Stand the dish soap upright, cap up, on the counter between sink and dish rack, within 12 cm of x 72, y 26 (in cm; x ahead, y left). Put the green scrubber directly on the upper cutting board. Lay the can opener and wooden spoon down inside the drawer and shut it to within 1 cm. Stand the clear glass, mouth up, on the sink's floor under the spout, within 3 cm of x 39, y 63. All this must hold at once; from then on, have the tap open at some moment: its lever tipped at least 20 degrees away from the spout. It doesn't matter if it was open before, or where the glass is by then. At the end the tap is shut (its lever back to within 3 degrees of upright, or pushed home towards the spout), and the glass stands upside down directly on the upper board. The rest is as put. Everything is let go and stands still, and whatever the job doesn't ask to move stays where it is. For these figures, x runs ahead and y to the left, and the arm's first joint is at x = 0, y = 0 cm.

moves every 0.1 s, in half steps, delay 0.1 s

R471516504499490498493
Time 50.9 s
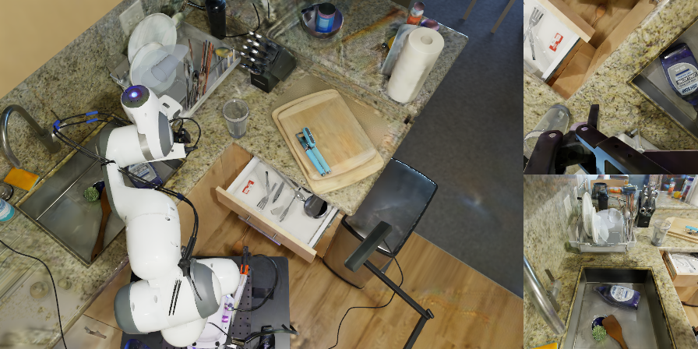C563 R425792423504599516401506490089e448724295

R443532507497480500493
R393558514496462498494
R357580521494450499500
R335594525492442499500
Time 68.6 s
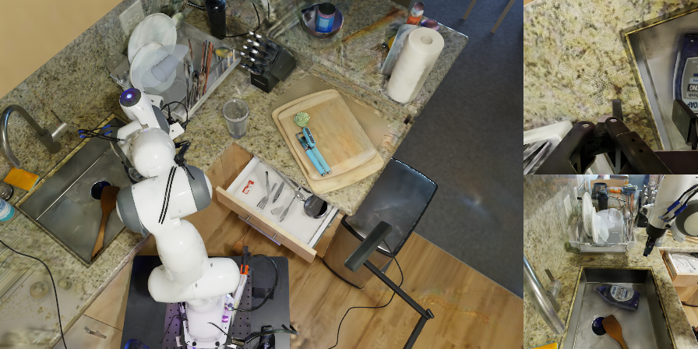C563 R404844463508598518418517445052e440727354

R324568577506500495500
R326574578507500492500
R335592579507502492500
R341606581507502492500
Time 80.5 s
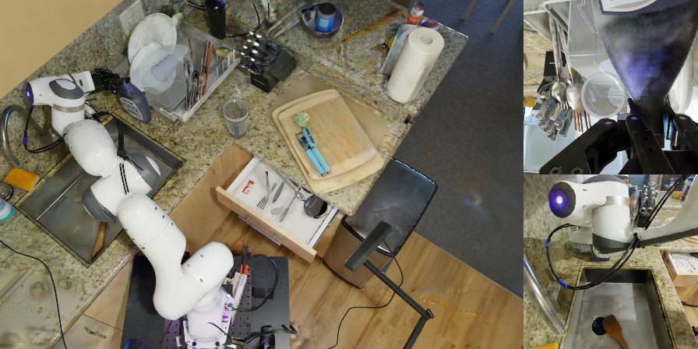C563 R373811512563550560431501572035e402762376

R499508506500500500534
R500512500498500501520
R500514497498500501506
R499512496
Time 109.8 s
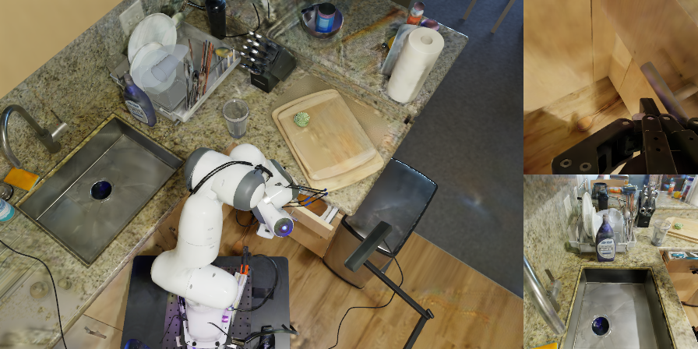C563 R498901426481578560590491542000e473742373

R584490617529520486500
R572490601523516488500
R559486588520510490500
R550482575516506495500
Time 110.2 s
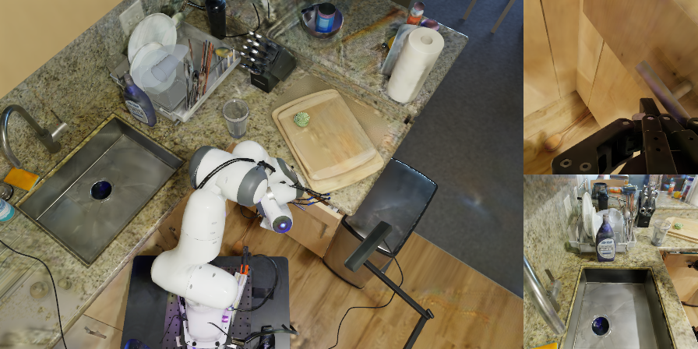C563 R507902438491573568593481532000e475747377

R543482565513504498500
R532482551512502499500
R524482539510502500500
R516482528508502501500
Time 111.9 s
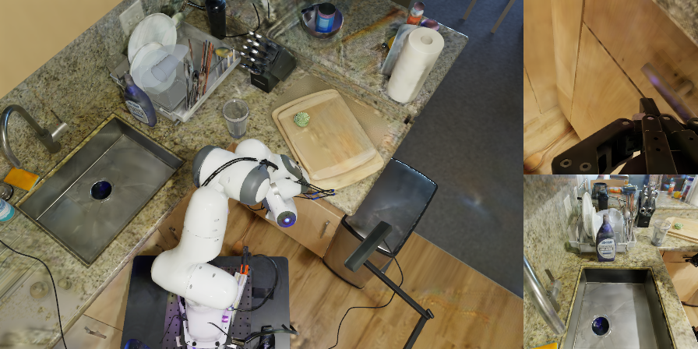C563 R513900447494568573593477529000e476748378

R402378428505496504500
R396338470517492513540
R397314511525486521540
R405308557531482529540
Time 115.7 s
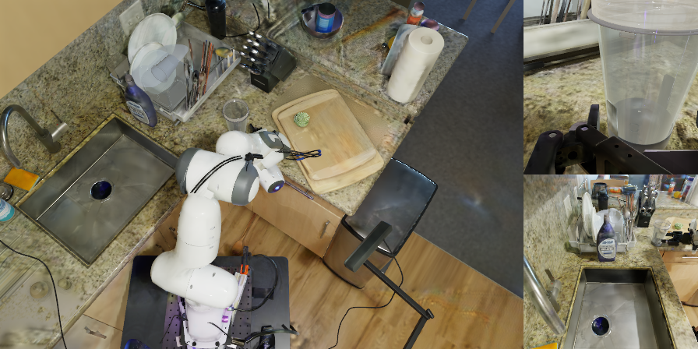C563 R474858490460527587591499542089e468742374

R483520547
R485518543
R488518531
R491518522
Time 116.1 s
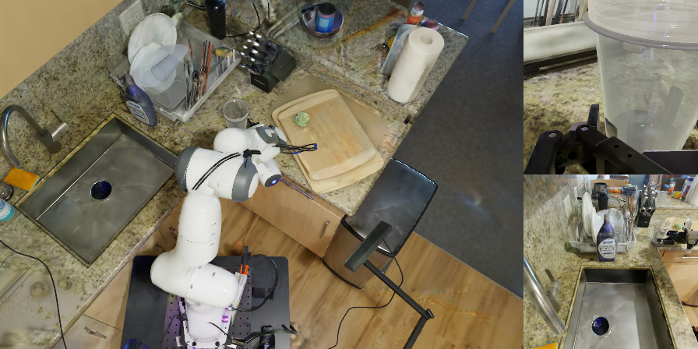C563 R472858495460527588591498542089e468743377

R493518515
R495516511
R496516508
R496514508
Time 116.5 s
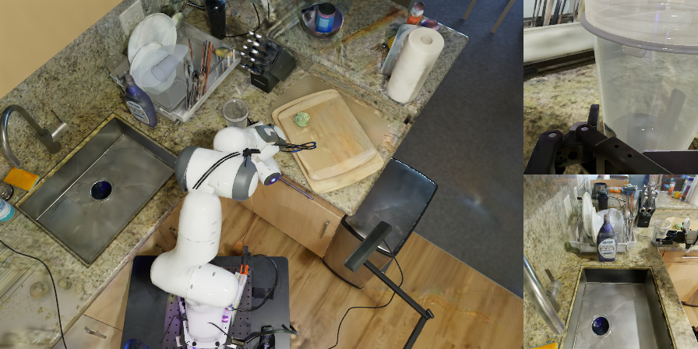C563 R471859496460528587591499542089e468745378

R496512505498500501460
R500506503500500500460
R503502500500500500460
R503500498500500500460
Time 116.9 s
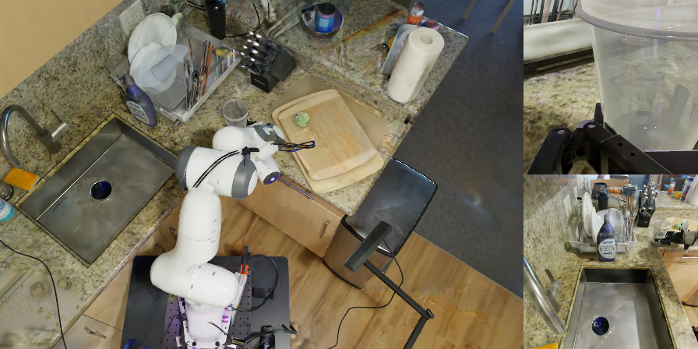C563 R471861497460528587591500542081e467746379

R502500496500500500460
R502500496500500500460
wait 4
R497470485500498500490
R493442473500496500490
R454432437500486500490
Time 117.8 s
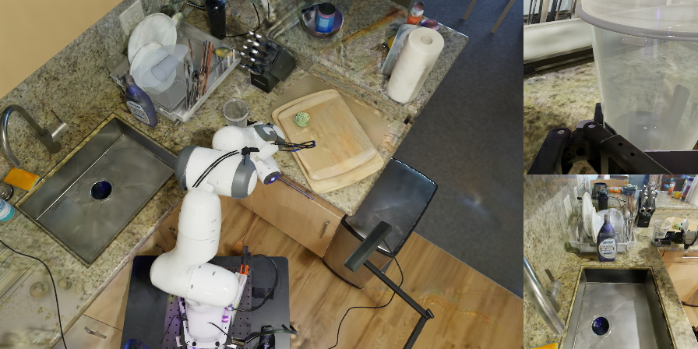C563 R472860497460528587591500541081e466744378

R413424405500476500490
R360434370500462500490
R326446350500456500490
R303458342503450500490
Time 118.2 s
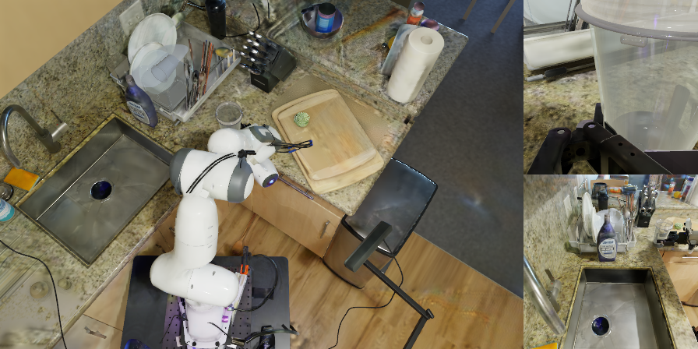C563 R461856487452529583587501550081e464739373

R296466344503448498490
R294468351505446496490
R296468360505446496490
R293468369508444497490
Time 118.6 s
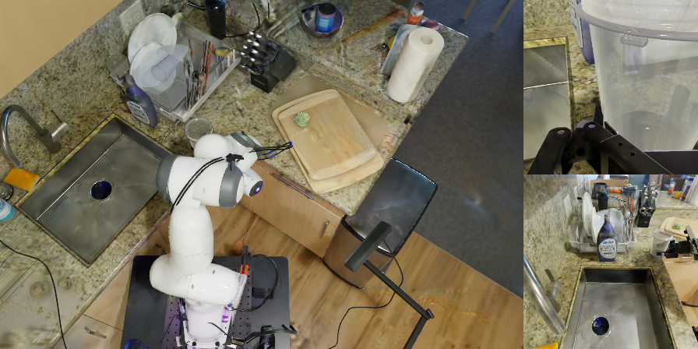C563 R432855468434529569573504568081e458733366

R292466375508442497490
R289468384508442497490
R289468392508442497490
R288470400508442497490
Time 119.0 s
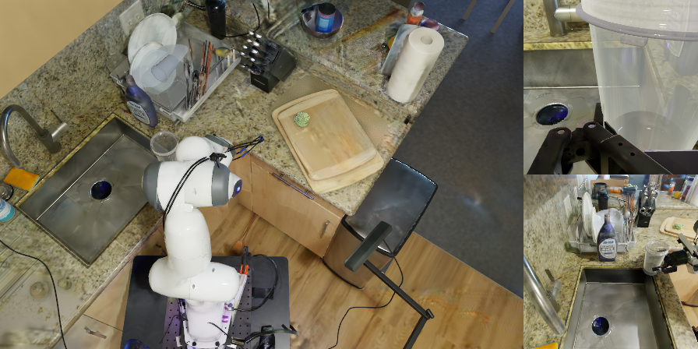C563 R397854450417528547550504586081e451731363

R290472406508442497490
R291474415509440496490
R291478428509440496490
R288488434505442496490
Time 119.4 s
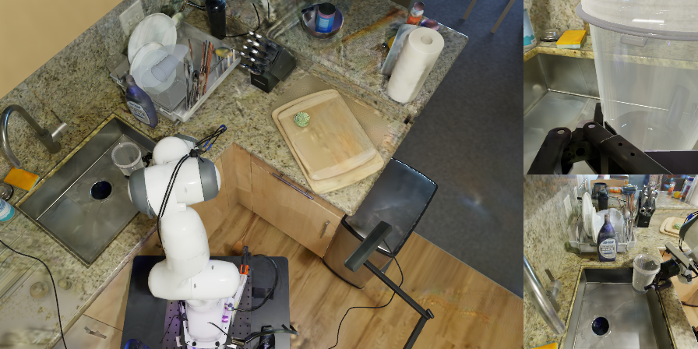C563 R365851437407527524525502597081e442732364

R287498440503442498490
R287522443502444499490
R289542449502446499490
R298576457502452499490
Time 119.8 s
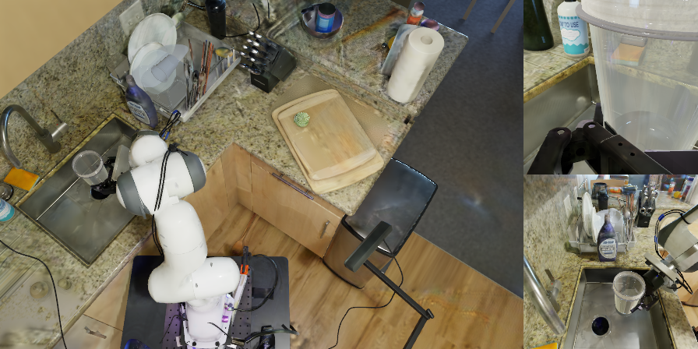C563 R337851427404528501501501600081e434736368

R305604464502456499490
R322636474501464502490
R338658482501470502490
R365660492502478503490
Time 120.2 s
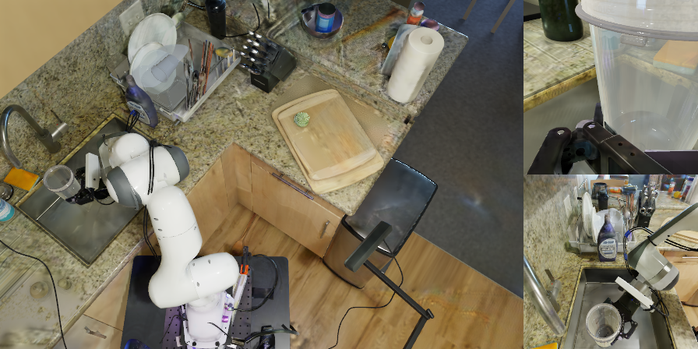C563 R307869418407529480479502598081e420755381

R386654500504482505490
R415614510505486504490
R436576515506490505490
R459530518508492504490
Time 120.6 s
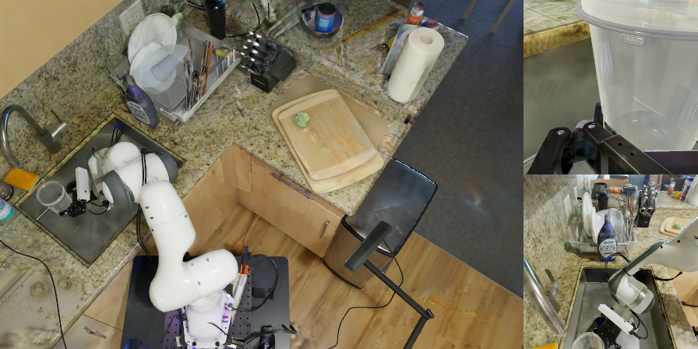C563 R295890415408529474474504596081e410775389

R475498516508494504490
R485480513507494502490
R492476509507494502490
R494476505506494501490
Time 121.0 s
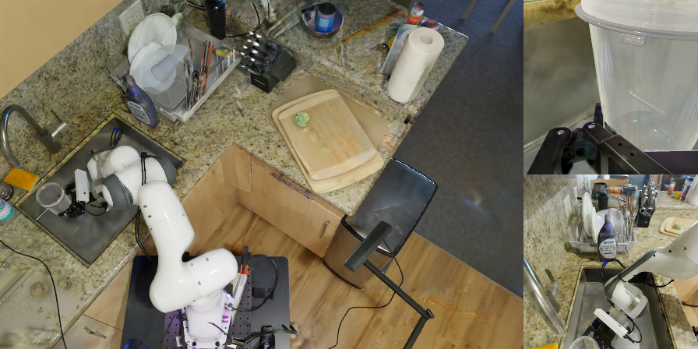C563 R292894417408528474474503596081e408782390

R494478502506492501490
R496480501506494501490
R496482501
R499486498
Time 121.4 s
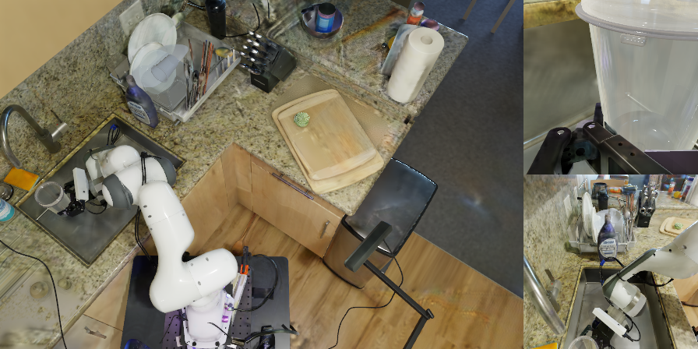C563 R291893418408528472471500596081e408782390

R500490497
R504496499
R506498498
R506500498
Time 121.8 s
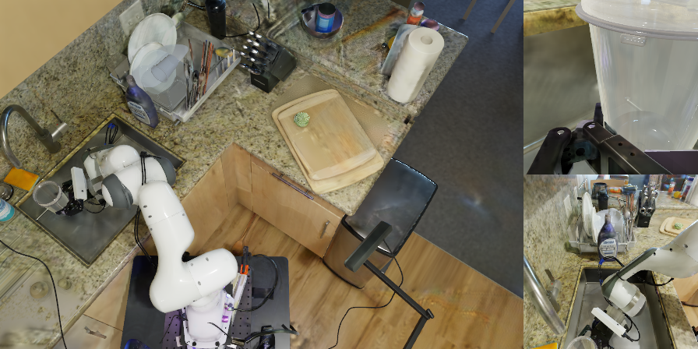C563 R290892418408528472470500596081e408781390

R506500498
R505500496
R503498498
hold
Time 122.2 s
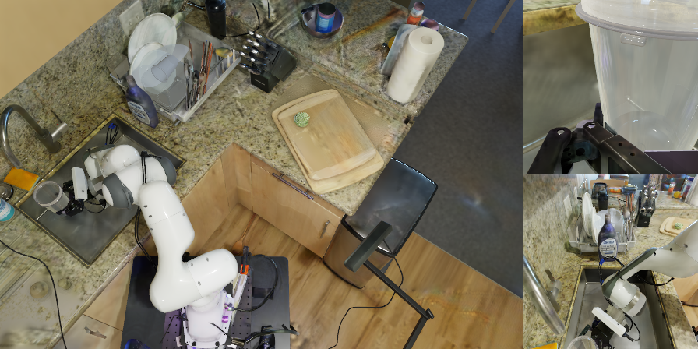C563 R291892418408528472471500596081e408781390

hold
hold
hold
hold
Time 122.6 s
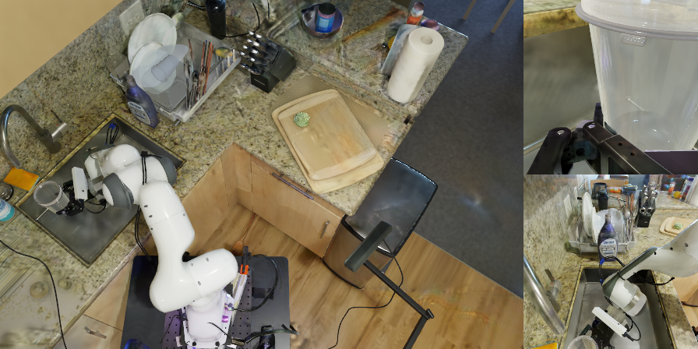C563 R291892418408528472471501596081e408781390

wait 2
R500520500
R500538500
R501550502
R500560503
R496560505
R493556510
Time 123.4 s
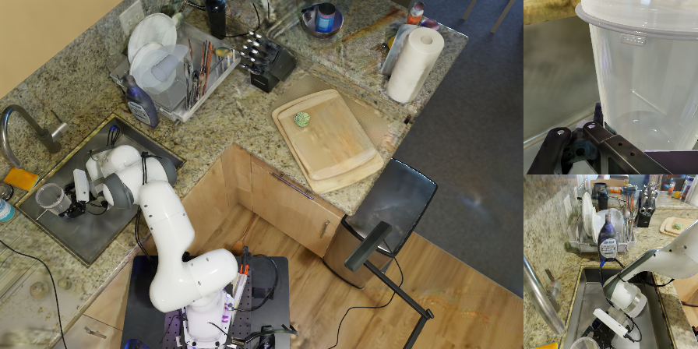C563 R292895416409529471471502596081e408782390

R488542511
R487530512
R487522512
R488518511
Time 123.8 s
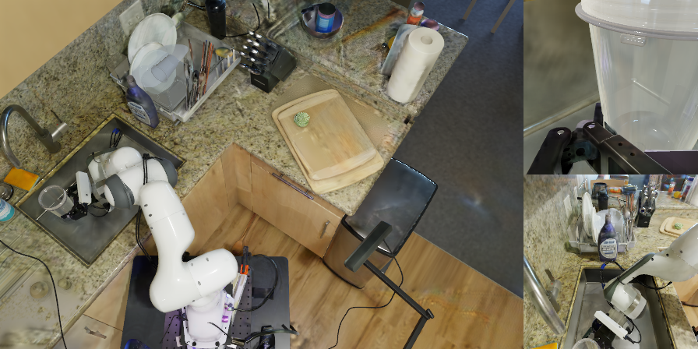C563 R293899417409529472471502596081e408786391

R489518508
R489518505
R491514502501500502514
R494512499500500500509
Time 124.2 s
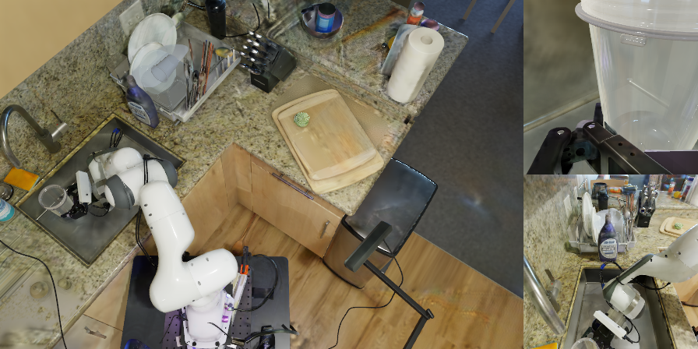C563 R292900418408528472471501596081e408787391

R499512498500500497509
R502512499
R502506499
hold
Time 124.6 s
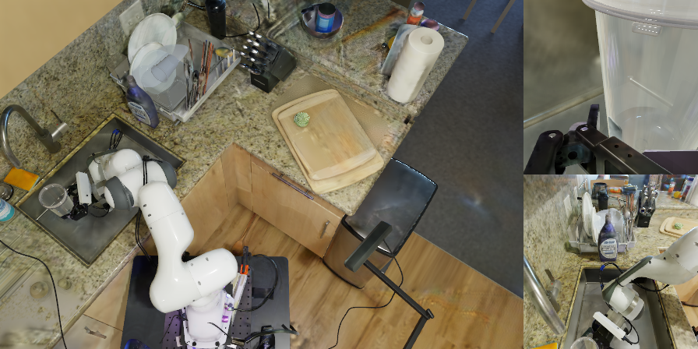C563 R291902417408528472471501596089e407789391

R500496503
R501496504
R501496502
R501496502
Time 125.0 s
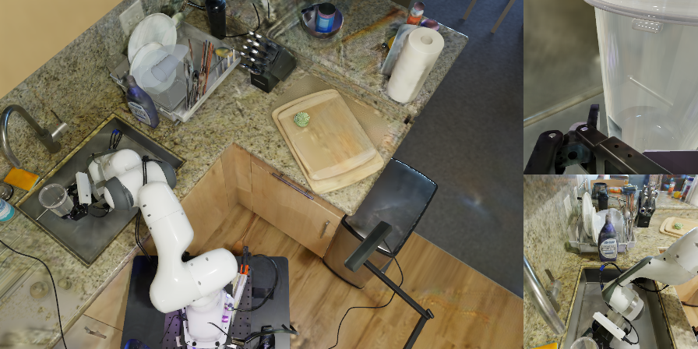C563 R291902418408528472471500596089e407789391

R503496500
R521486505
R538476512
R563462518
R583448519
R597420518
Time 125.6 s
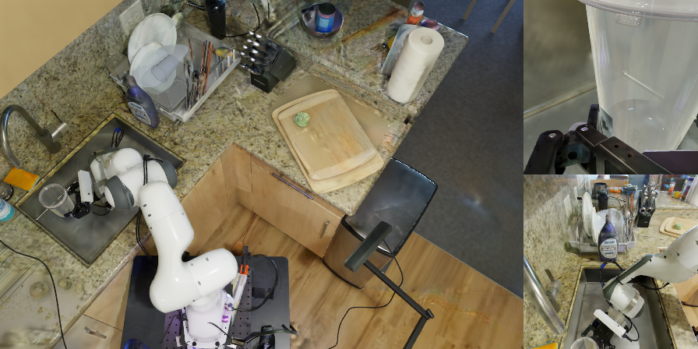C563 R294901421408530473472500596089e408787391

R605398515498500501500
R594358513498504501500
R580324511498508501500
R565306522497516500500
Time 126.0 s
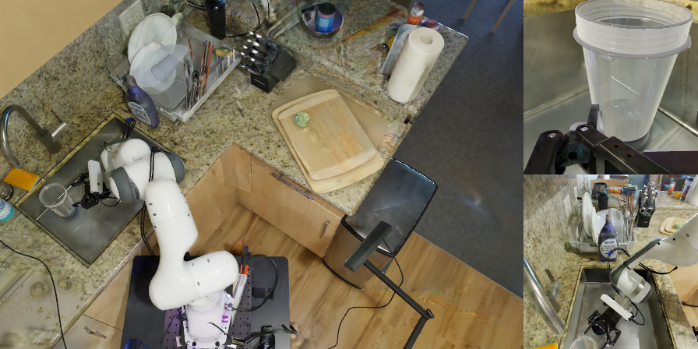C563 R307887428407529477475499597089e416773390

R554298533496524498500
R547310560495536496460
R544330584495546494460
R537360612495556494460
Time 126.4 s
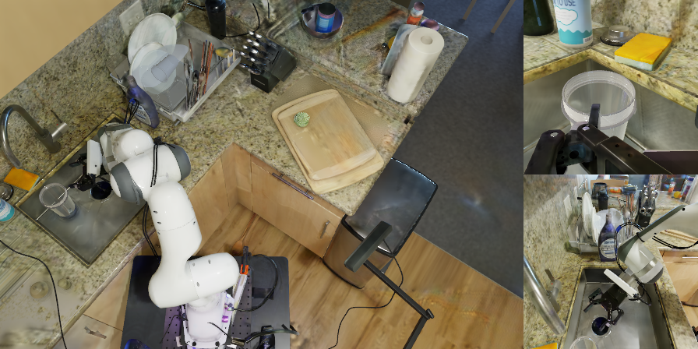C563 R311862438405530488487499599078e423755384

R531384631495564496476
R523412647495568496493
R514432658494568499500
R487454655494560499500
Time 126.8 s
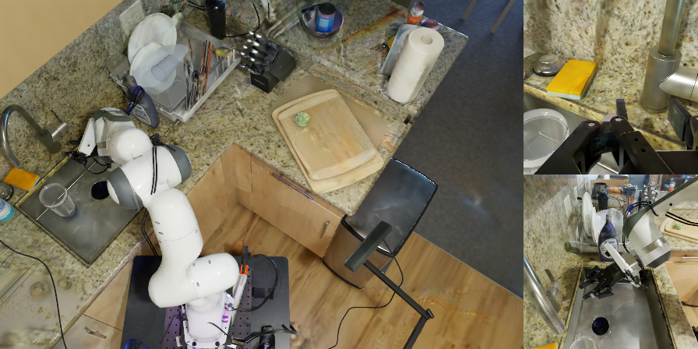C563 R316844459408534519519499598045e425745376

R462470647496550501500
R427494628498536501500
R405516614497526502500
R395534597497516502500
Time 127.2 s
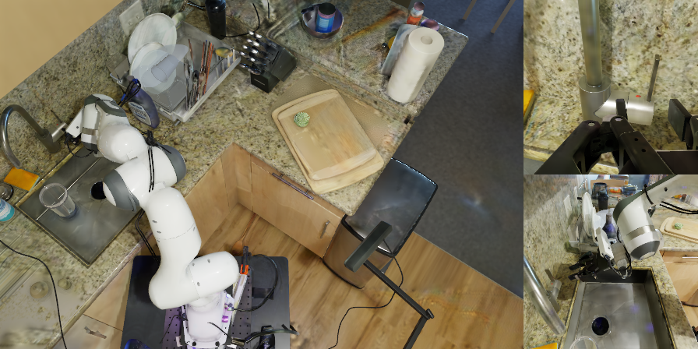C563 R312836478415535540542498591045e420749378

R395540587495510504500
R416538571498506504500
R436530562
R463520547501504502485
